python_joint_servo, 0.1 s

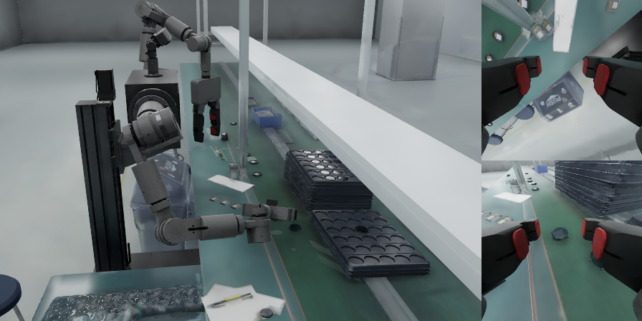R joints 111 -68 65 71 -90 55 -78, 471 -107 33, 33 83 -44, 93 -38 -1, 106. L joints 98 -75 57 117 19 66 2, 223 402 216, -1 0 -100, -70 -71 1, 106. Camera 94 -1768 879, 13 93 -34, 99 -13 0
right.servo_j([1.940, -1.189, 1.136, 1.236, -1.566, 0.963, -1.365])
right.gripper.move(0.106)
left.servo_j([1.708, -1.305, 0.996, 2.042, 0.325, 1.150, 0.033])
left.gripper.move(0.106)

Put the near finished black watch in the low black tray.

right.servo_j([1.932, -1.194, 1.136, 1.237, -1.569, 0.955, -1.370])
